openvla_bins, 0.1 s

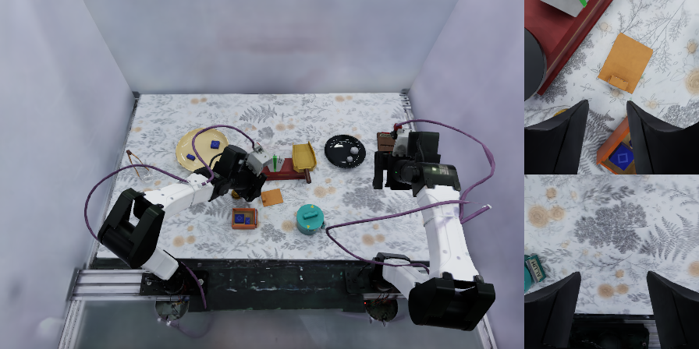R 360 18 877, 1 -9 100, 100 0 -1, 69. L -23 46 999, 58 3 81, 63 62 -47, 40. Camera 968, -2 -50 -87

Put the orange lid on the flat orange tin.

128 128 128 128 128 128 191 130 131 131 134 139 144 113
